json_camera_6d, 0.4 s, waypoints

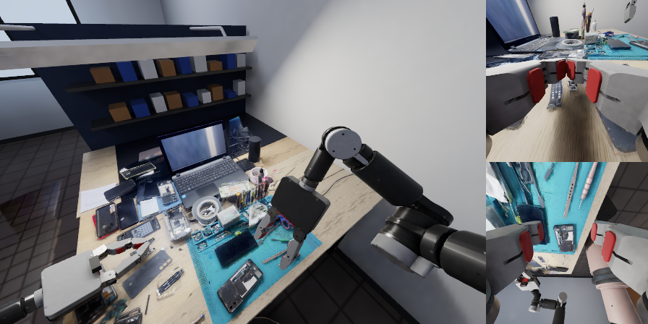R 97 302 572, -33 87 36, 60 48 -63, 104. L -372 318 644, 67 -21 71, 68 54 -49, 12. Base. Camera 691, 0 -78 -62
{"right": {"position": [0.097, 0.302, 0.572], "rotation": [0.726, -0.008, 0.687, 0.604, 0.485, -0.633], "gripper": 0.104}, "left": {"position": [-0.372, 0.318, 0.644], "rotation": [0.286, -0.814, -0.506, 0.684, 0.543, -0.487], "gripper": 0.012}, "base": [0.000, 0.000, 0.000]}

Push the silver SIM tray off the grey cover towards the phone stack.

{"right": {"position": [0.097, 0.302, 0.572], "rotation": [0.726, -0.008, 0.687, 0.604, 0.485, -0.632], "gripper": 0.106}, "left": {"position": [-0.335, 0.309, 0.642], "rotation": [0.288, -0.812, -0.507, 0.682, 0.546, -0.486], "gripper": 0.012}, "base": [0.000, 0.000, 0.000]}
